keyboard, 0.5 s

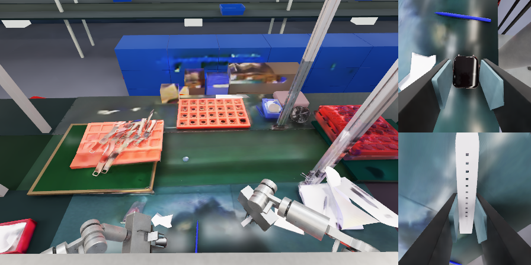R 221 840 291, 0 100 0, 56 0 -83, 17. L -154 821 195, 57 82 7, 13 0 -99, 34. Base. Camera 876, 0 73 69, 100 0 0

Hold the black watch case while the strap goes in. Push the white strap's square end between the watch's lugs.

R> a7 r1 s6 e3 x6 L> d29 w2 q1 x6
